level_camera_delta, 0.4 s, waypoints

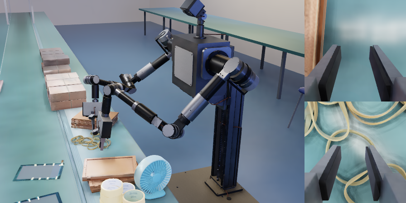R -328 842 1824, 0 94 -33, -91 14 40, 21. L -252 797 1533, -15 99 -6, -29 1 96, 25. Base. Head 0 49. Camera 894, 0 34 94, 100 0 0

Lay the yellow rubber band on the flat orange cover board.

R463493549538473505498 L500500500500500500501
